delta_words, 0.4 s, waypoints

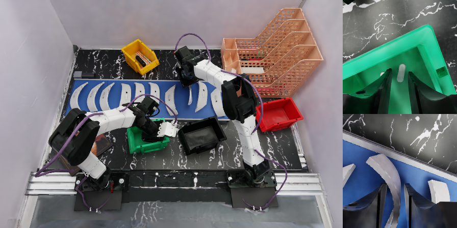R 88 895 669, -7 89 46, 91 -13 40, 23. L -59 920 383, 52 85 -10, -20 1 -98, 22. Camera 946, 1 87 49, 100 -1 0

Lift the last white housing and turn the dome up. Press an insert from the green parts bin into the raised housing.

R right 1 away 1 tipaway 0 close 23 L tipaway 0 close 1
